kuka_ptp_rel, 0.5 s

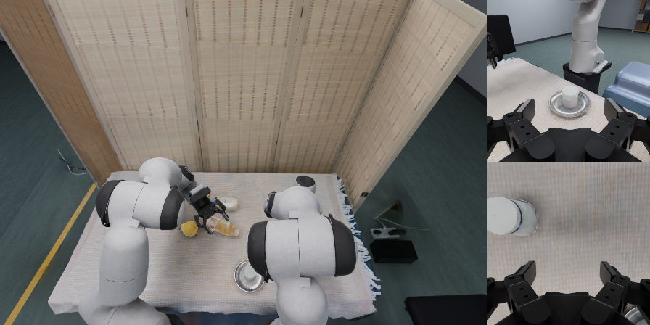R joints -91 -13 86 -151 15 146 29, 413 -320 121, -5 -7 -100, -100 4 5, 78. L joints -24 28 20 -118 -52 78 113, 374 27 179, -67 -67 -30, -71 71 0, 85. Camera -125 -69 1141, 67 0 -74, 3 -100 3

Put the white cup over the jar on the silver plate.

R: PTP_REL {A1 -23.68, A2 -6.26, A3 20.86, A4 7.25, A5 8.06, A6 -3.31, A7 -8.64}
L: GRIP(85.0)
